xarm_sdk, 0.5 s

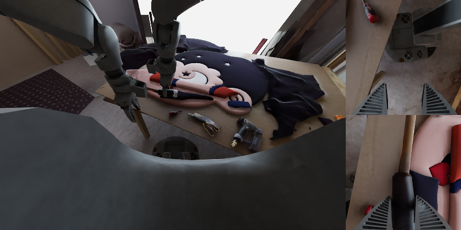R 274 66 131, 25 5 -97, 93 -28 22, 45. L 100 228 124, 0 0 -100, -100 9 0, 73. Base. Head 0 54. Camera -227 27 557, 60 0 -80, 0 -100 0
right.set_servo_cartesian([274.0, 66.1, 130.5, 166.9, -6.8, 74.7])
right.set_gripper_position(322)
left.set_servo_cartesian([99.6, 228.0, 123.8, -180.0, 0.2, -94.9])
left.set_gripper_position(520)
base.move(0.0, 0.0, 0.0)
head.move(-0.1, 53.8)

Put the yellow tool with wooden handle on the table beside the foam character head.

right.set_servo_cartesian([271.7, 129.2, 122.4, 166.7, -7.1, 77.6])
right.set_gripper_position(0)
left.set_servo_cartesian([99.3, 227.8, 123.8, -180.1, 0.2, -94.9])
left.set_gripper_position(524)
base.move(0.0, -0.2, 0.0)
head.move(0.0, 53.8)
